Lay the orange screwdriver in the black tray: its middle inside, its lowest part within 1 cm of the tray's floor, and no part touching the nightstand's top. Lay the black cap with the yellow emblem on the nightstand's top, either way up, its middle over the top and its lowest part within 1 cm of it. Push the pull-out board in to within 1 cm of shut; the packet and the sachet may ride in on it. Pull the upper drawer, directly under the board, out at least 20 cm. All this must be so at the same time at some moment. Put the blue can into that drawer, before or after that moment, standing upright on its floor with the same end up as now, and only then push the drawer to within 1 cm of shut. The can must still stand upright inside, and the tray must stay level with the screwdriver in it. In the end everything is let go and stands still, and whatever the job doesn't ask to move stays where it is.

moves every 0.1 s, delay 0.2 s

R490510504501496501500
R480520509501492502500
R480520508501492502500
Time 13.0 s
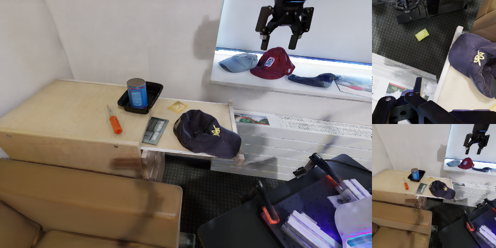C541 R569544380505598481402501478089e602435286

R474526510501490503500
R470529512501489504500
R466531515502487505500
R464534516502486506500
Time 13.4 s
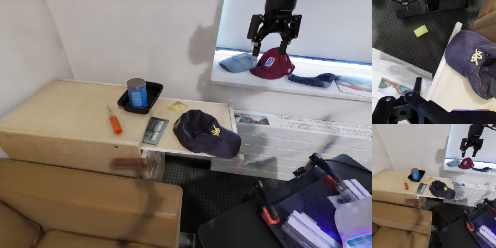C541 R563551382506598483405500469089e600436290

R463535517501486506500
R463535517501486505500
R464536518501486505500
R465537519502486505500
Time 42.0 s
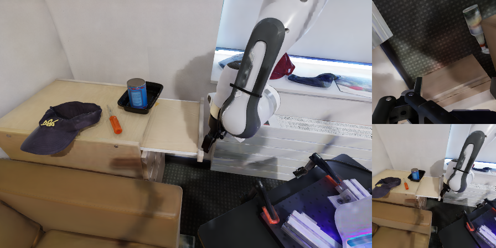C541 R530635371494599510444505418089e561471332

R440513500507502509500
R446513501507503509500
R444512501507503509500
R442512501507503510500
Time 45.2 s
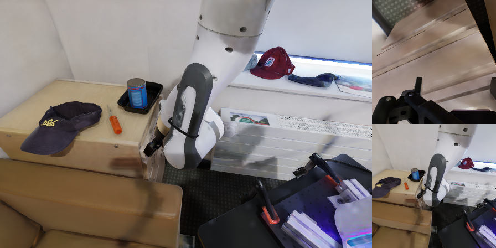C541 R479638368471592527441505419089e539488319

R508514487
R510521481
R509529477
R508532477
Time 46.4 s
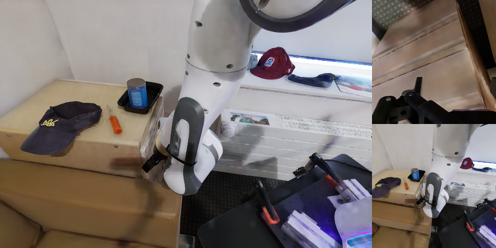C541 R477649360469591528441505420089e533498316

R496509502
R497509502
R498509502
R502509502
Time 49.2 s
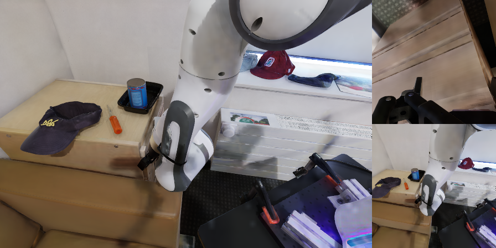C541 R474651364471591529440506420089e532502315

hold
R501499507
R502498513
R503497519
R504496525
R507495531
R509494537
R517493536
R525493535
R534493534501501501500
R543492534
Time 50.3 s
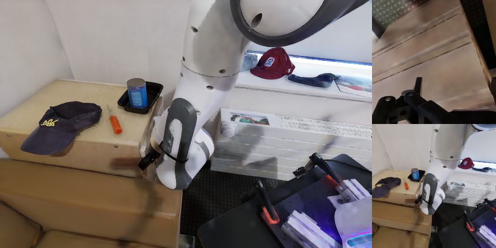C541 R474652364470591527441505419090e533501317

R557492532502502498500
R569491531502503495500
R566490531502503494500
R570490531502503493500
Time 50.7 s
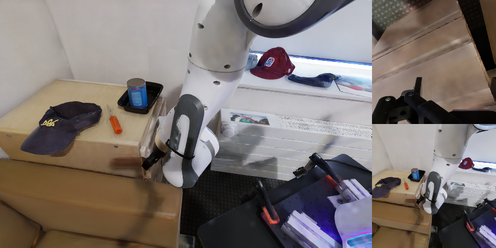C541 R478652364470592525442503418090e535500321

R573489530502503493500
R569489531502503493500
R572489531503503493500
R574489530503503493500
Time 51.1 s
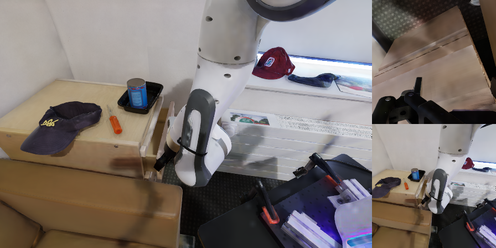C541 R490652362475594524442505419090e537497323

R569489531503503494500
R571488531503504493500
R572488531503504493500
R567488531503503494500
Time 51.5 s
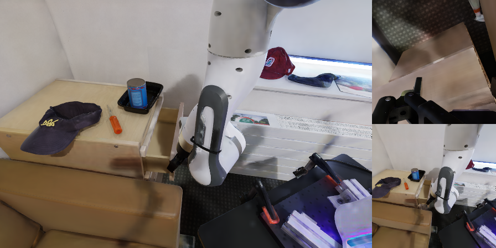C541 R504652361482596522442508419090e540493324

R567488531503503494500
R563488532503503494500
R559488532504503495500
R553488533504503496500
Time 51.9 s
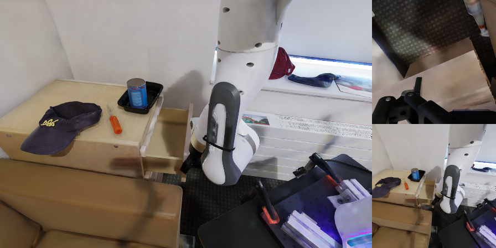C541 R517651360488597521442510419090e541490325

R547488534504503497500
R542488534505503498500
R537488535505503498500
R534488535505502499500
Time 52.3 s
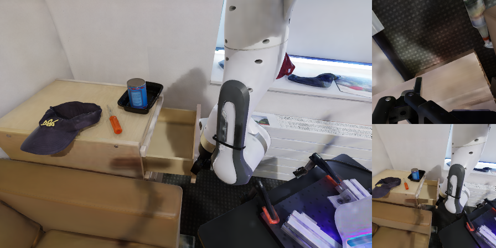C541 R526651359493598520442512419090e542489326

R531488535505502499500
R530488535505502499500
R529488536505502499500
R528488536505502500500
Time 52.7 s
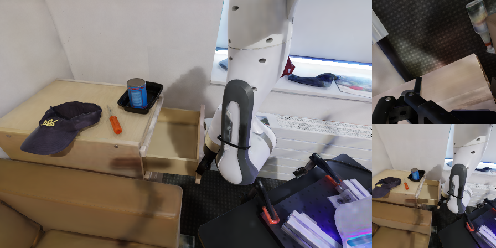C541 R530651359495598520442513419090e543488326

R525488536505502500500
R522488536505502501500
R520488536505502501500
R519488537505502501500
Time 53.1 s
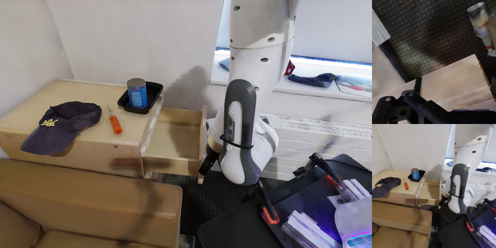C541 R533651358496598520443514419090e543488326

R518488537506502501500
R518488537506502501500
R518488537506502501500
R518488537506502501500
R517488523506502501500
R515488509506502501500
R514485495506502501500
R511483482505502501500
R509462480504502501500
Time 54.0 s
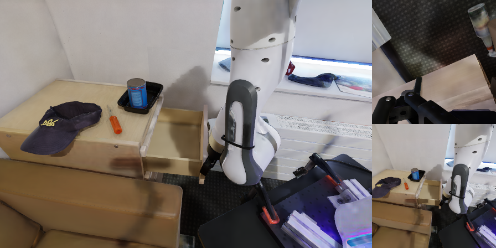C541 R534651358496598520442514420089e543488326

R506443479
R497423489
R490410498499501503500
R493427497497501502500
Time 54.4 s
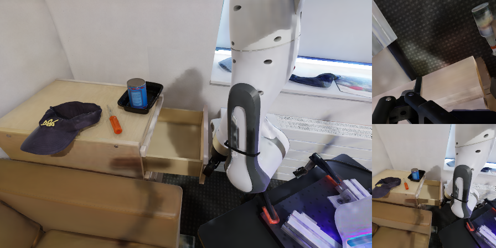C541 R535645356497597525441518421089e542483320

R487430504496501502500
R483434510496501501500
R475432518496500501500
R469429522496500502500
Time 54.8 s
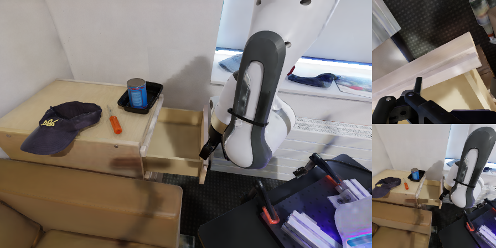C541 R530626359495597525439517423089e550465313

R463429526496500503500
R461432528496500503500
R458438531496500502500
R456443534496500502500
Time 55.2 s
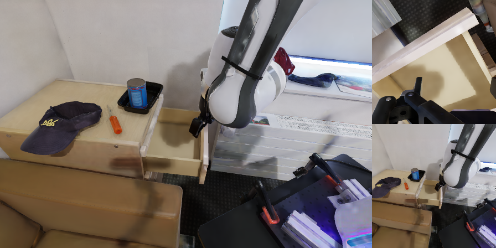C541 R520607368494597522437513424089e561452306

R459455532496499501500
R463465531497499501500
R467474529497500501500
R477483523
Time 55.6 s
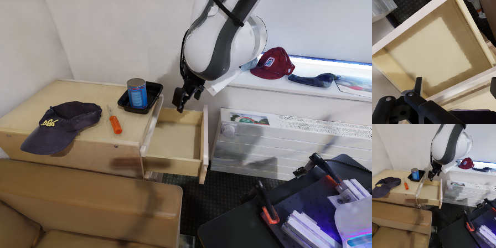C541 R505589378491598518435508424089e566448303

R475489524
R471492525498499500500
R465493528498500501500
R470496525
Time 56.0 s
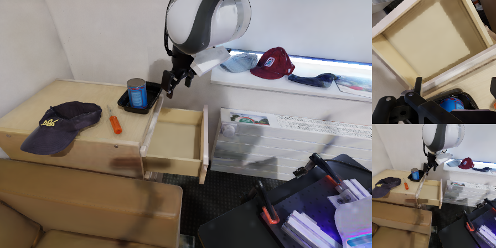C541 R497583384490598517434506425089e565449304

R469497527498500501500
R467498528
R463497531497500501500
R469499527
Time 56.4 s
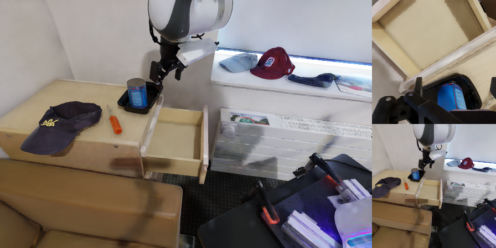C541 R488580390489598516433505426089e562452307

R467501529
R466502531497500501500
R461502533497500501500
R468503529
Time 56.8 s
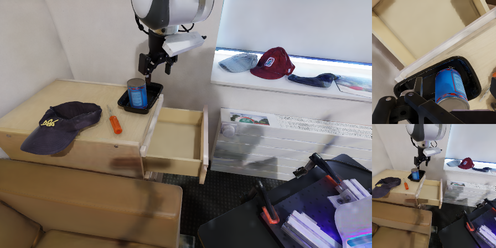C541 R478578397488598514433503426089e557458311

R467508530
R469512529
R470513528499501501500
R473513527
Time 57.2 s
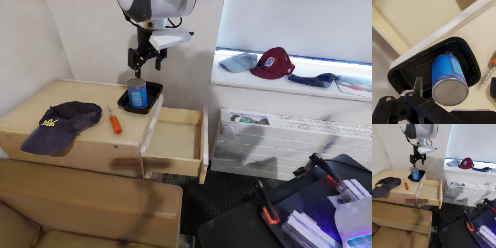C541 R468578403488598513434501425089e552465316

R478513524
R482512521
R486511518
R489510516
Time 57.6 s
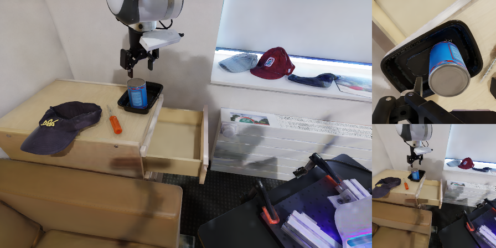C541 R461581408488598513434501425089e547473319

R491508514
R492507513
R493507513
R493507513
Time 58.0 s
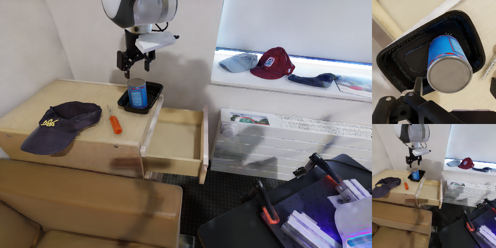C541 R458583410488598513434501425089e545478321

R496506511
R498505510
R500503508
R501502507
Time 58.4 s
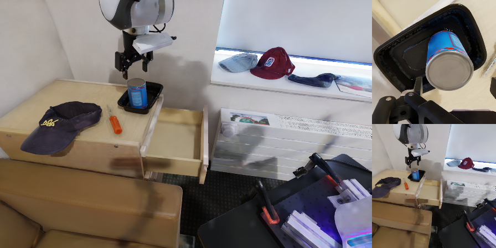C541 R456584412488598513434501425089e544480322

R502501507
R502501507
R502501506
R502501505
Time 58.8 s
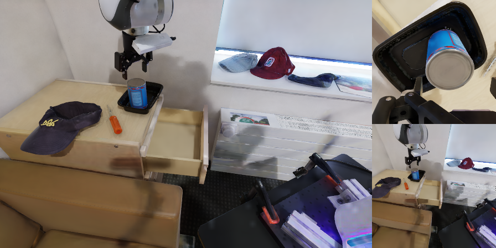C541 R456585412487598512433501426089e544481323

R501501502
hold
hold
hold
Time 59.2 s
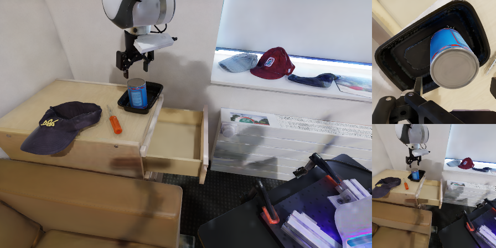C541 R456585414487598511432499426089e545482325

hold
hold
hold
hold
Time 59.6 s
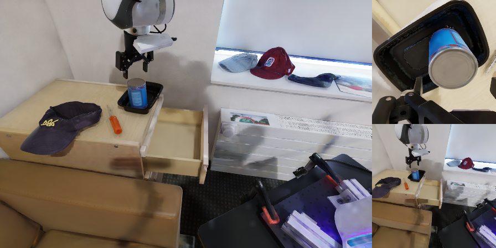C541 R456585414487598511432500426089e545482325

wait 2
R501512498
R501521497
R501523497
R499525499
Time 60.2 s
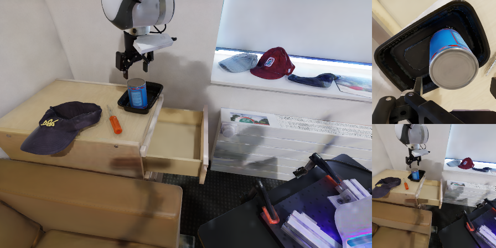C541 R456586413488599511433500426089e545483325

R497523502
R495520504
R494517505
R493514506
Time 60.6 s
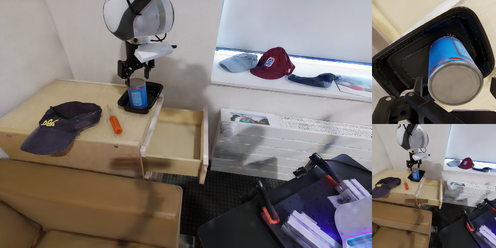C541 R457594412489599511433501426089e544486325

R493512506
R493511506
R493511506
R493511506
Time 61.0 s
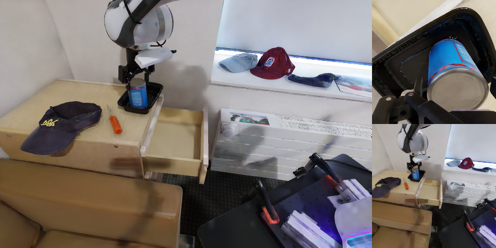C541 R457597412490599511433501426089e543488326

R494508506
R494506506
R495503506
R495502506
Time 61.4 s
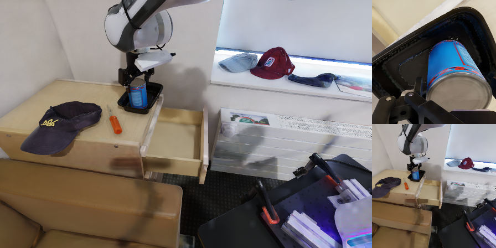C541 R456600412490599511433501426089e542490326

R495501506
R496501506
R497502504
R498502503
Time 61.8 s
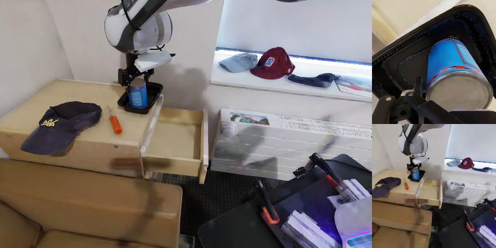C541 R456600413489599511433501426089e542491326

R498501501
hold
hold
hold
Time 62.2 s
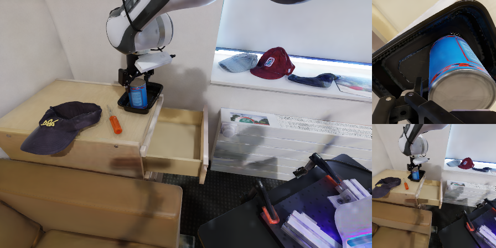C541 R455600414487598512432500426089e542491327

hold
hold
hold
R501500499499500500460
R501500499499500500460
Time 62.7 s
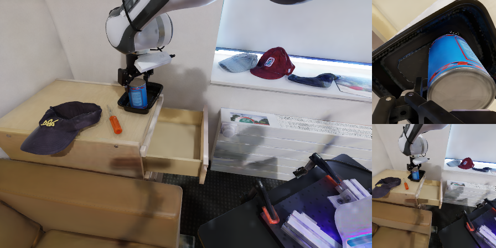C541 R455600414487598512432500426089e542491327

R501500499499500500460
R501500499499500499460
R501500499499500499460
R501500499499500499460
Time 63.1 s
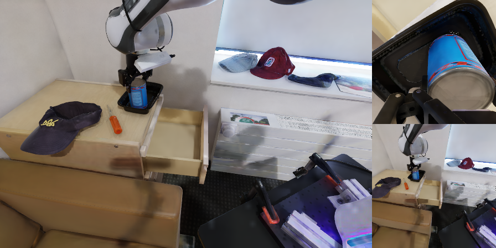C541 R455600414487598512432500426076e542491327

hold
hold
hold
hold
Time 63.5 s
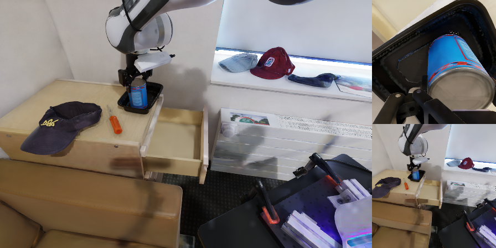C541 R455600414487598512432500426076e542492327

hold
hold
hold
hold
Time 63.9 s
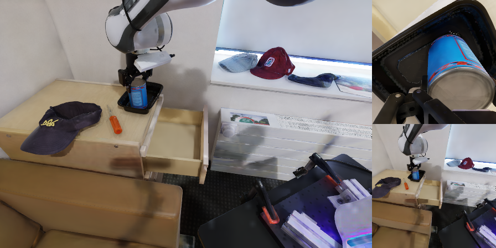C541 R455600414488599511432500426076e542492327

R501486500
R501472500
R505455500
R508438501501501501490
R521438500502502501490
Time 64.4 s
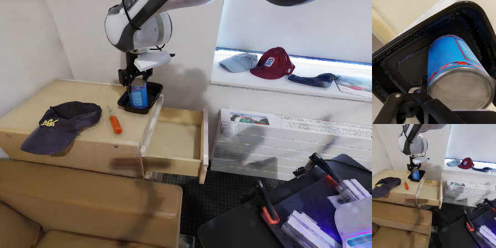C541 R455599414489599510432500426076e543491327

R536445496502503501490
R547458492501504500490
R555472489501504500490
R557481488501503501490
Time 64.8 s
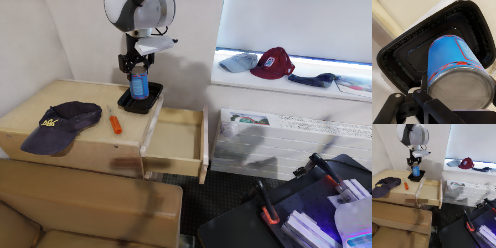C541 R460585415489599511430500428076e546482325

R558486488502502502490
R544487488502501502490
R543488488502501502490
R543488488503501503490
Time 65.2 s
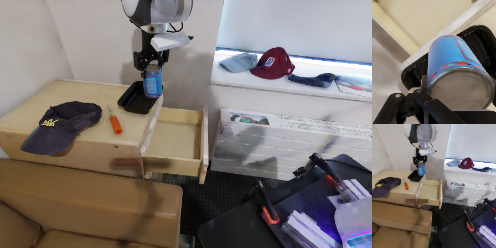C541 R475585415491599510428500431076e551472323

R548489488503502503490
R538488490503501503490
R537495490503501503490
R535502490503502503490
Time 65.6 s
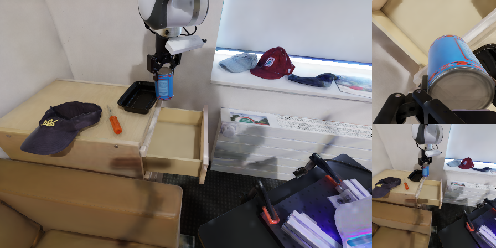C541 R487586413491599510426500433076e555466322

R537510490504502503490
R532520491503502503490
R524526492503502503490
R516531494503502503490
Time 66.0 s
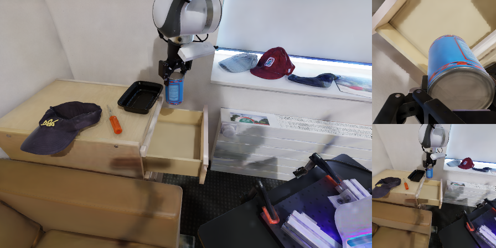C541 R495591412492599510424500435076e558464322

R507535497504502503490
R502539499504501503490
R500541501504501503490
R498526502504501503490
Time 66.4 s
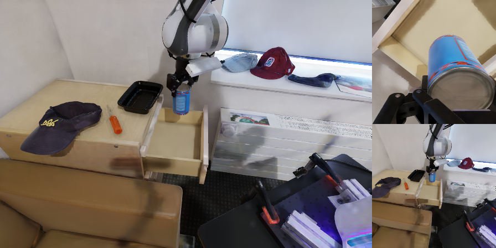C541 R502603410492599510421500438076e557467325

R496526505504500503490
R494526507504499503490
R492531508504499504490
R492523508504499504490
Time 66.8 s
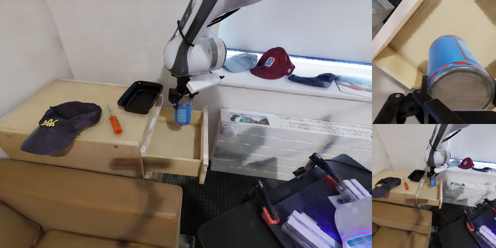C541 R504617408493599510420500440076e554474329

R492527509504499503490
R491529509504498503490
R490533509504498503490
R490525509504498504490
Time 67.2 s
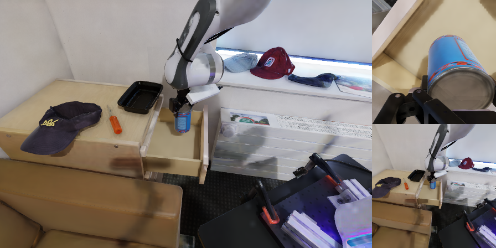C541 R504628408493599510420501440076e552482332

R490523509504499504490
R490519510504499504490
R490516510504499504490
R490513509504499504490
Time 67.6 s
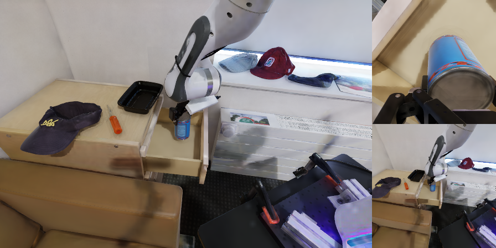C541 R504638408493599510420500440076e551489335

R490509509504498504490
R491506509504498503490
R491503509504498503490
R491501508504499503490
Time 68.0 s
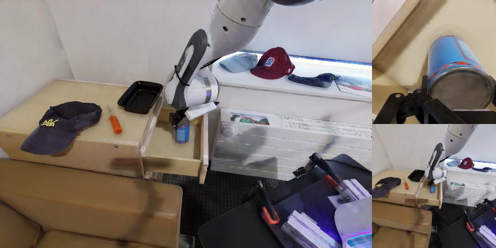C541 R504644408493599510420500440076e550494337

R491498508504499503490
R491498507504499504490
R492499507504499504490
R492501506504499503490
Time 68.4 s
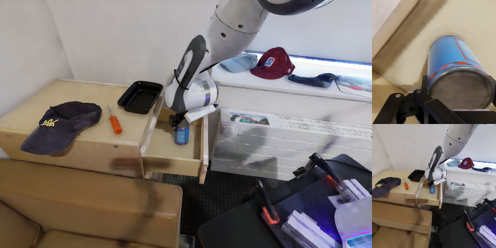C541 R504647409493599510420500440076e550497337

R493501506503499503490
R493501505503499503490
R494501504503499503490
R500500500500500500490
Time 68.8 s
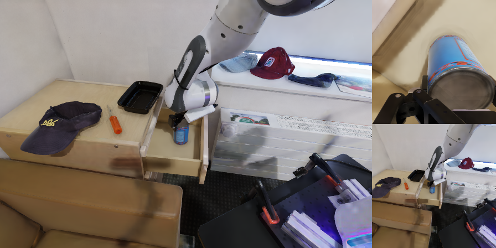C541 R503647409492599511420500440076e550497338

hold
hold
hold
hold
